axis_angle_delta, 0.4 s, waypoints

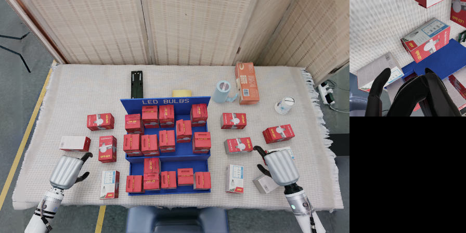R 353 -311 161, 29 58 -76, 79 31 53, 60, tips -36 88 125, -48 138 137, -41 83 78, -53 81 63, -67 76 50. L 342 338 108, 23 -55 -80, 87 -26 42, 60, tips 32 83 128, 50 132 142, 41 79 82, 51 81 63, 66 81 50. Camera 217 -2 872, 40 0 -92, -1 -100 0

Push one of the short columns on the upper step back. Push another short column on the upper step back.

right position: 0.6 7.7 -0.8; rotation: -0.73 -0.24 0.64 31.7; gripper: 5.6; thumb: 0.0 0.0 0.0; index: 0.0 0.1 0.0
left position: 0.5 -6.6 1.3; rotation: 0.67 -0.27 -0.69 32.9; gripper: 5.6; thumb: 0.0 0.0 0.0
